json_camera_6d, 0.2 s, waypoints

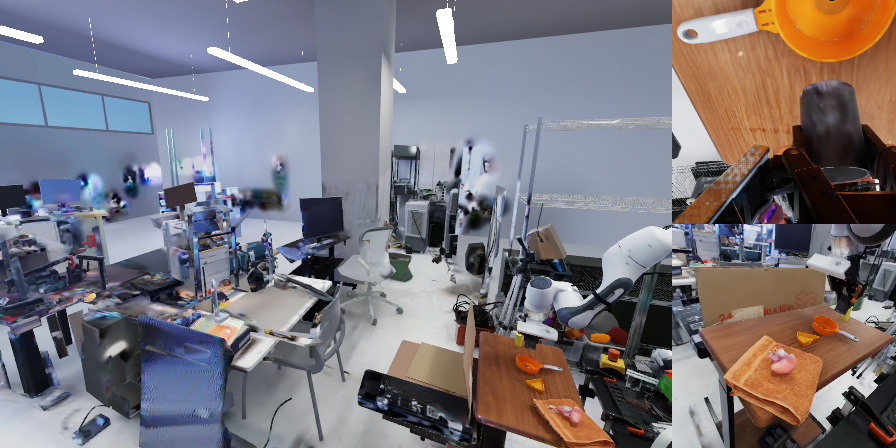R 849 502 1359, 23 82 53, -85 -10 51, 43. Camera 888, 0 -98 -22
{"arm": {"position": [0.849, 0.502, 1.359], "rotation": [-0.473, 0.569, -0.673, -0.852, -0.100, 0.514], "gripper": 0.043}}

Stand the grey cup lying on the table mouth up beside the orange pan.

{"arm": {"position": [0.875, 0.513, 1.379], "rotation": [-0.415, 0.731, -0.542, -0.856, -0.110, 0.506], "gripper": 0.003}}
